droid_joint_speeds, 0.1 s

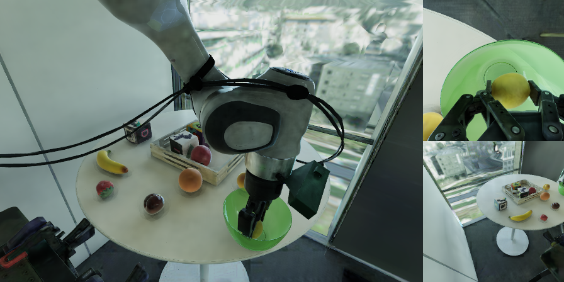R joints -17 32 -16 -117 15 145 -131, 484 -321 43, -2 2 -100, -100 3 2, 59. Camera 160 -414 449, 72 48 -50, 57 -82 2

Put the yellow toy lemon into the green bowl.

[0.00, -0.01, 0.01, -0.01, 0.01, 0.02, 0.01, 0.78]
